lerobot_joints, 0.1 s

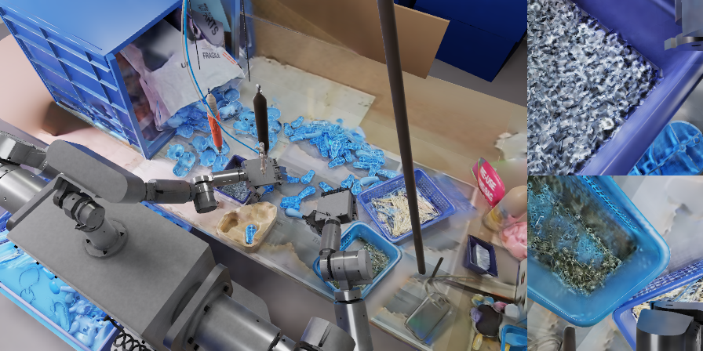R joints -90 79 -125 122 161 47 -5, 485 -281 174, 2 -31 -95, -99 10 -6, 81, tips -59 -47 147, -84 -141 146, -59 -159 143, -6 -90 64. L joints -116 -116 -107 19 -115 -27 7, 564 36 32, -4 23 -97, 97 -22 -9, 82, tips -60 67 139, -75 157 130, -54 185 130, -11 105 32. Camera -97 -384 1211, 49 31 -82, 52 -85 -1
{"right_j1.pos": -89.9, "right_j2.pos": 78.8, "right_j3.pos": -125.3, "right_j4.pos": 121.6, "right_j5.pos": 161.4, "right_j6.pos": 47.0, "right_j7.pos": -4.7, "right_grip.pos": 66, "right_thumb_x.pos": -58.7, "right_thumb_y.pos": -47.5, "right_thumb_z.pos": 146.7, "right_index_x.pos": -83.5, "right_index_y.pos": -140.7, "right_index_z.pos": 145.8, "right_middle_x.pos": -58.7, "right_middle_y.pos": -158.7, "right_middle_z.pos": 143.1, "right_ring_x.pos": -5.6, "right_ring_y.pos": -89.9, "right_ring_z.pos": 63.6, "left_j1.pos": -116.3, "left_j2.pos": -115.9, "left_j3.pos": -107.0, "left_j4.pos": 19.0, "left_j5.pos": -115.1, "left_j6.pos": -26.6, "left_j7.pos": 7.0, "left_grip.pos": 63, "left_thumb_x.pos": -59.8, "left_thumb_y.pos": 67.4, "left_thumb_z.pos": 139.2, "left_index_x.pos": -74.6, "left_index_y.pos": 156.9, "left_index_z.pos": 129.9, "left_middle_x.pos": -53.8, "left_middle_y.pos": 185.0, "left_middle_z.pos": 129.6, "left_ring_x.pos": -11.1, "left_ring_y.pos": 105.1, "left_ring_z.pos": 32.4}

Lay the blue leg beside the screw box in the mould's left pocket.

{"right_j1.pos": -89.9, "right_j2.pos": 78.8, "right_j3.pos": -125.3, "right_j4.pos": 121.6, "right_j5.pos": 161.4, "right_j6.pos": 47.0, "right_j7.pos": -4.7, "right_grip.pos": 67, "right_thumb_x.pos": -58.6, "right_thumb_y.pos": -47.9, "right_thumb_z.pos": 146.6, "right_index_x.pos": -83.3, "right_index_y.pos": -140.3, "right_index_z.pos": 145.7, "right_middle_x.pos": -58.7, "right_middle_y.pos": -158.7, "right_middle_z.pos": 143.1, "right_ring_x.pos": -5.6, "right_ring_y.pos": -90.0, "right_ring_z.pos": 63.9, "left_j1.pos": -116.9, "left_j2.pos": -116.0, "left_j3.pos": -108.3, "left_j4.pos": 17.9, "left_j5.pos": -115.7, "left_j6.pos": -26.4, "left_j7.pos": 8.4, "left_grip.pos": 65, "left_thumb_x.pos": -60.2, "left_thumb_y.pos": 67.5, "left_thumb_z.pos": 139.3, "left_index_x.pos": -74.3, "left_index_y.pos": 156.3, "left_index_z.pos": 129.8, "left_middle_x.pos": -53.6, "left_middle_y.pos": 184.6, "left_middle_z.pos": 129.6, "left_ring_x.pos": -11.2, "left_ring_y.pos": 105.1, "left_ring_z.pos": 32.4}
